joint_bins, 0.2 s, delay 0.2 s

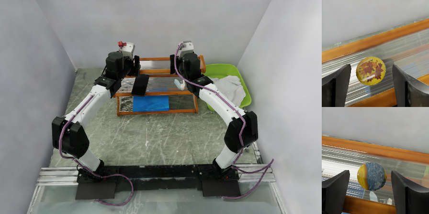R joints 27 96 85 -3 14 3, 483 -103 310, 95 21 -22, 22 -98 1, 61. L joints -22 93 83 -5 -2 -1, 476 124 310, 92 -32 -25, -33 -94 0, 62. Camera -186 9 956, 53 -3 -85, -2 -100 2

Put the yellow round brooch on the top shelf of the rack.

134 105 114 123 134 130 181 127 109 117 119 127 128 180
